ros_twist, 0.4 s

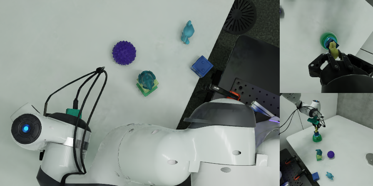R 623 247 193, 0 15 -99, -33 93 14, 33. Camera 415 59 1363, 1 -4 -100, -92 -40 0

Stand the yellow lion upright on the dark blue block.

twist: {linear: {x: 0.001, y: 0.000, z: 0.000}, angular: {x: 0.00, y: 0.00, z: 0.00}}
gripper: {position: 0.000}
